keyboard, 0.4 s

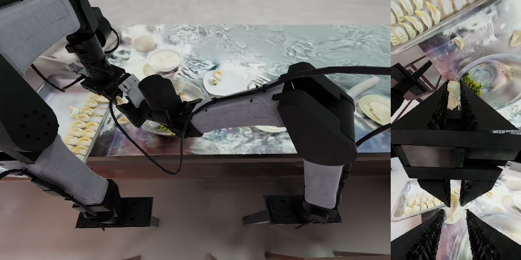R -216 376 339, -85 27 45, 46 0 89, 42. L -243 374 354, 0 100 -2, 46 2 89, 20. Camera 541, 1 84 54, 100 -1 0

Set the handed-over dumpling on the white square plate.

R> x5 L> x3
